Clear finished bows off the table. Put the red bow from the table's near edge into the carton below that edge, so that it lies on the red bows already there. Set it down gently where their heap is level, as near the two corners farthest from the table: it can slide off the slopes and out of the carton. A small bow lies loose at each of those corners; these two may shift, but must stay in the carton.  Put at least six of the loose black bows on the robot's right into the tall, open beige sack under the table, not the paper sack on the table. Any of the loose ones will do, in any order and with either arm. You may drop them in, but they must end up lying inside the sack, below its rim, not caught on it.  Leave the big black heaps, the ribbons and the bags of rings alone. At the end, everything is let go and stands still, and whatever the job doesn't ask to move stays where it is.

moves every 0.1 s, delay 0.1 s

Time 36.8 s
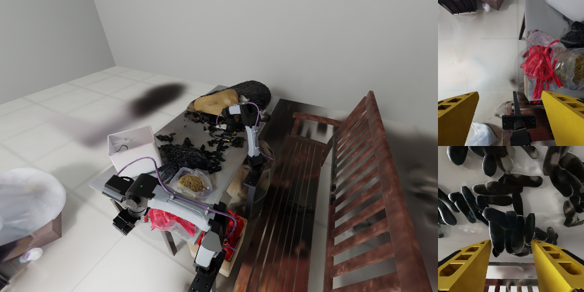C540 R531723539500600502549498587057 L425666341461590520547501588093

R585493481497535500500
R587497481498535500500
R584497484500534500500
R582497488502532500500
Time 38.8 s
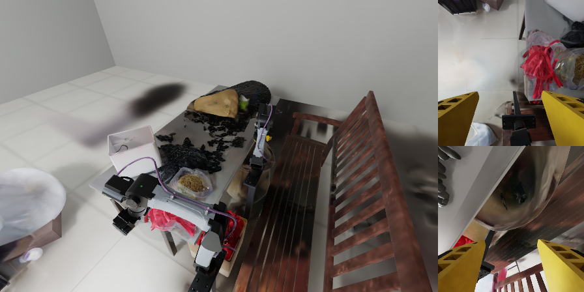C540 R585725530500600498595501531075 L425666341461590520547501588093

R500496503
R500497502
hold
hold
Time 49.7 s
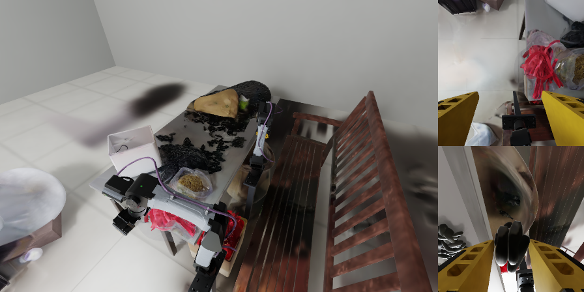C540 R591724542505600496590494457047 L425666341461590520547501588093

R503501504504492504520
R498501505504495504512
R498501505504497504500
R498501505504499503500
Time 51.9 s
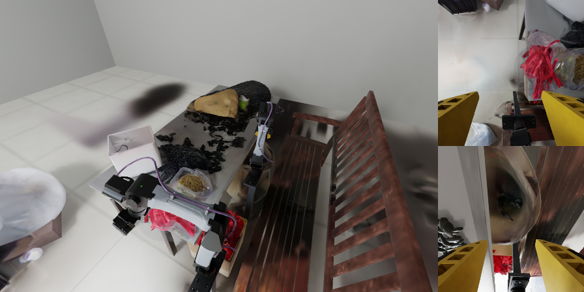C540 R584724546502600500595499470072 L425666341461590520547501588093

R433500541502490500506
R430508539499491501508
R429513535497491501505
R430516531495491501508
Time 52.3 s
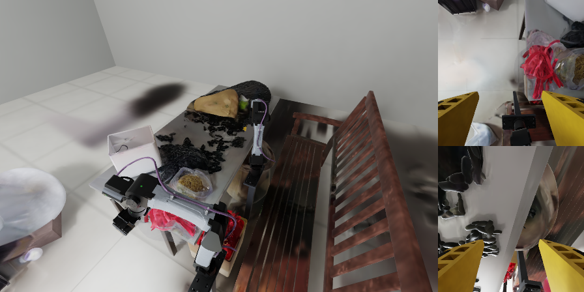C540 R561721561501600509599500485081 L425666341461590520547501588093

R430516529495490500506
R438524524494491500500
R446533518493493499500
R463536508492496499500
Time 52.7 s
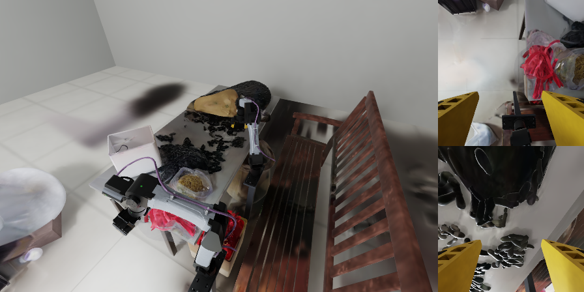C540 R540723573499599512600501499087 L425666341461590520547501588093

R475535503492498499500
R486526497493499499500
R491518497494500499500
R493515496495501499500
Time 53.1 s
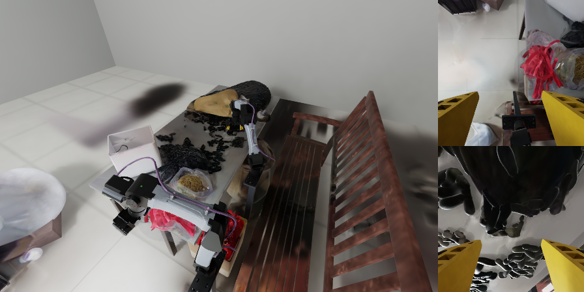C540 R535728575499599510600501501087 L425666341461590520547501588093

R493515496495501499500
R494516494494500499500
R494516494494500499500
R495515494495500499500
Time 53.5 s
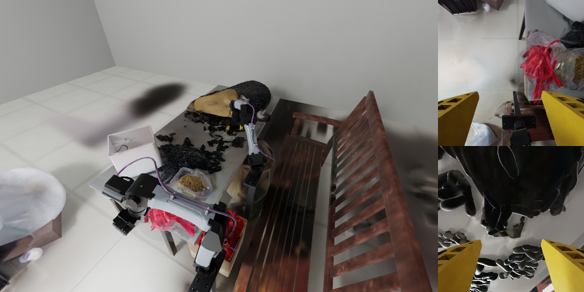C540 R534729575499600509600501501087 L425666341461590520547501588093

R497510495496500499500
R499504497
hold
hold
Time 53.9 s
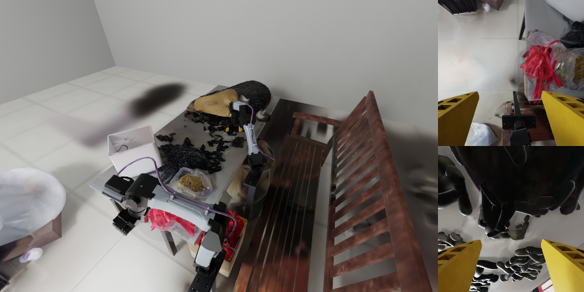C540 R534732573500600506600500501087 L425666341461590520547501588093

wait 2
R500505499
R499511498
R499518498
R499524498
R498523501
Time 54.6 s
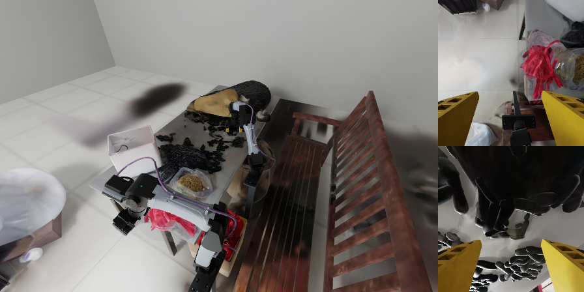C540 R534734571501600503600499501087 L425666341461590520547501588093

R498522504
R498517505502500501495
R498512505502500500495
R498509504502500500491
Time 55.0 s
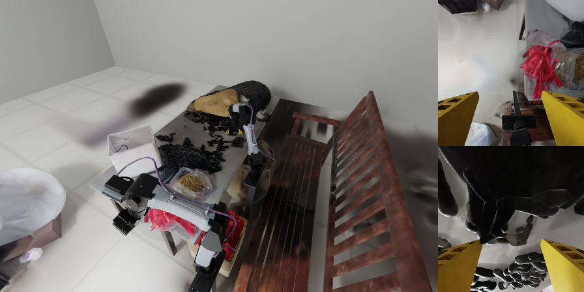C540 R534738571501600503600499501083 L425666341461590520547501588093

R498506504502500501491
R498505504502500501491
R498505504502500501491
R499505503502500500491
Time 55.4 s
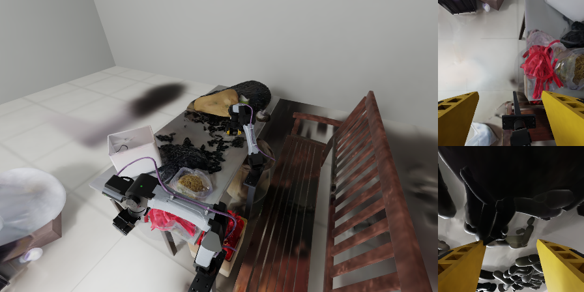C540 R534738572501600503600499501069 L425666341461590520547501588093

R499505501501500500491
R500504500500500500491
R500502500500500500491
R500501500500500500491
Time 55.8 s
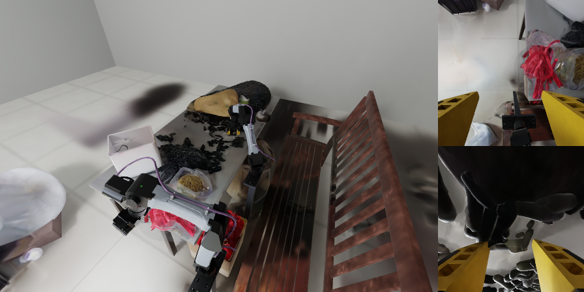C540 R533740572500600505600500501054 L425666341461590520547501588093

R501500499500500500491
R501500499500500500491
R501500499500500500495
R501499499500500500495
